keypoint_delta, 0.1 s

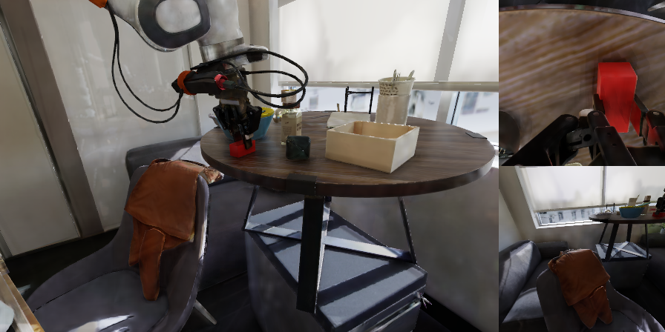R -23 157 562, 14 98 15, -73 0 69, 29. Camera 186, -2 36 93, 100 5 0

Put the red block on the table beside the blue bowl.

R498508499484500516517499485
